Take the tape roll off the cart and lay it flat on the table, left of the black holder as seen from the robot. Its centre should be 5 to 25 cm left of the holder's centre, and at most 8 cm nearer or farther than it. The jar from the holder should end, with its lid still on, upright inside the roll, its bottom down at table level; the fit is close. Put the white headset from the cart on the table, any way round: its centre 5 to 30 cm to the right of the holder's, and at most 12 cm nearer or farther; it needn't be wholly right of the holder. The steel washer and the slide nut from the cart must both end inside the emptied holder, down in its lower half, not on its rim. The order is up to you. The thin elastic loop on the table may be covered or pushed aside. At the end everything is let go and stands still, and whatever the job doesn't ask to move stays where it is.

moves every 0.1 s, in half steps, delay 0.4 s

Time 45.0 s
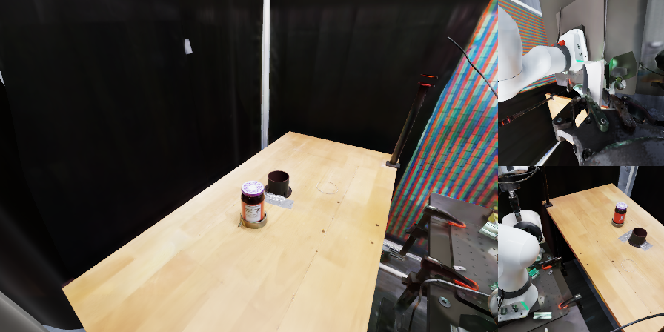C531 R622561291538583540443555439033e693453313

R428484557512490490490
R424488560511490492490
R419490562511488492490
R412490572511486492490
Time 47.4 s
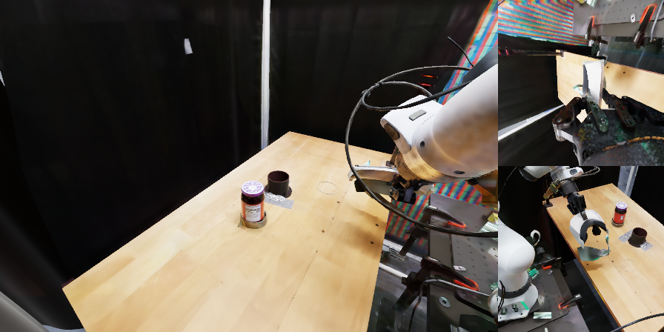C531 R583568348530568567471573438033e660452316

R465514581509486496490
R466516584509486496490
R462516588511484497490
R459518598511482497490
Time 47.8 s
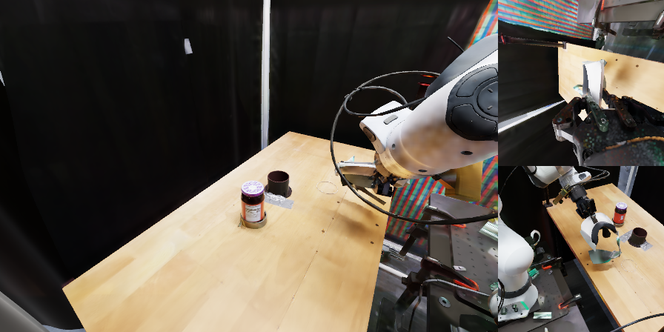C531 R579572359527566570475575439033e655453319

R464514583509486496490
R465516586509486496490
R461518590511486497490
R453520600511484497490
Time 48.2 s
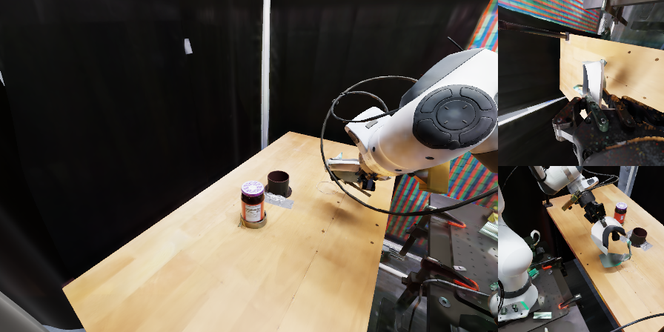C531 R576575370524563574479577440033e651454321

R457514584511488497490
R455518587510488498490
R453520591510486498490
R449522600512484499490
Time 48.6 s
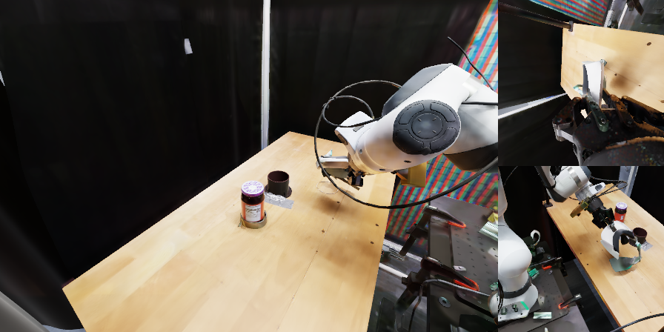C531 R574579381520561577483579442033e647456325

R456518585510488498490
R458524586510488498490
R455528587511488501490
R451534596511486501490
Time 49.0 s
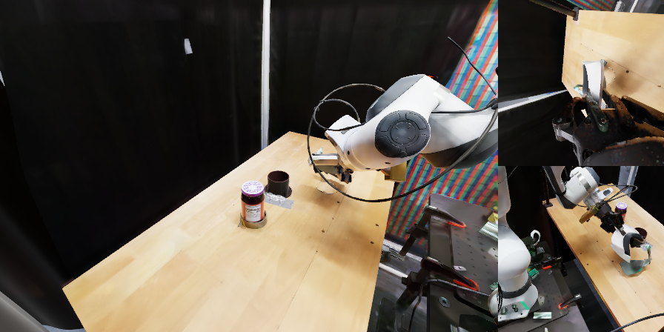C531 R571583391517558580488581443033e643458329

R459528580510490503490
R461542577508490502490
R461554572508492502490
R460562569508490502490
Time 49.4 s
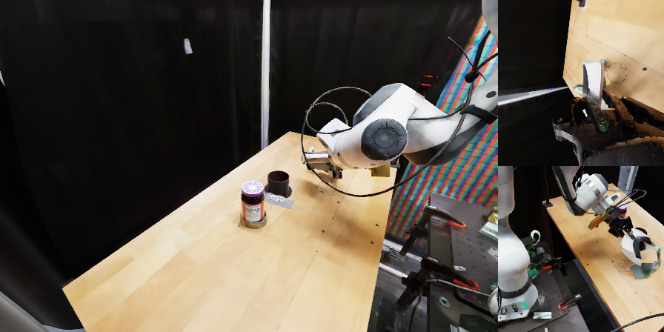C531 R569587402513556582493583445033e638461333

R465570560507494504490
R468570549505496503490
R471564539504496505490
R470554532504496505490
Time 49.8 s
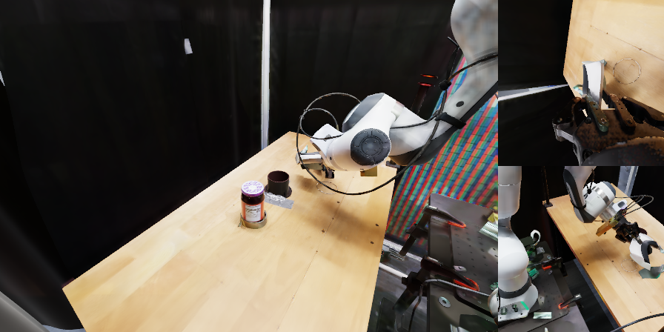C531 R566593411510554584496584446033e632465338

R472542528504496505490
R475530527504498505490
R477524527504498505490
R478522525504498505490
